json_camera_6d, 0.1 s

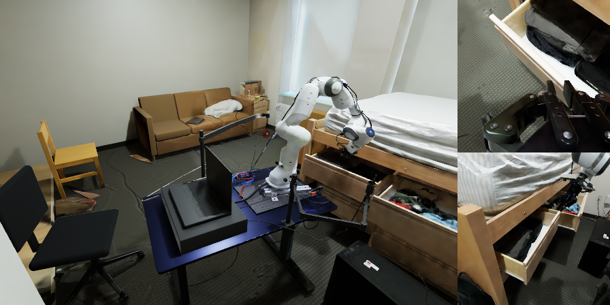R 875 18 1762, -5 41 91, 98 17 -3, 18. Camera 1647, 0 -90 -43
{"arm": {"position": [0.875, 0.018, 1.762], "rotation": [0.167, -0.896, 0.412, 0.985, 0.171, -0.028], "gripper": 0.018}}

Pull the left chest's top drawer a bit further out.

{"arm": {"position": [0.869, 0.000, 1.801], "rotation": [-0.034, -0.831, 0.555, 0.999, -0.010, 0.046], "gripper": 0.018}}
